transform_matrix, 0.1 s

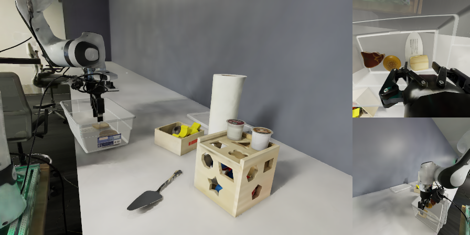R 303 315 41, -1 -3 -100, -10 99 -3, 81. Camera 209 -628 359, 42 85 -31, 90 -43 5
matrix: -0.995 -0.102 -0.009 0.303 -0.101 0.994 -0.033 0.315 0.012 -0.032 -0.999 0.041; gripper: 0.081

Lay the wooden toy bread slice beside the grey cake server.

matrix: -0.996 -0.084 -0.003 0.314 -0.084 0.996 -0.002 0.307 0.003 -0.002 -1.000 0.044
